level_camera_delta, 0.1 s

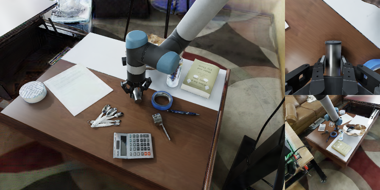R -10 660 565, 0 100 0, 97 0 25, 30. Camera 691, 2 76 65, 100 -3 0

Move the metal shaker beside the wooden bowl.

R500498500500499500516
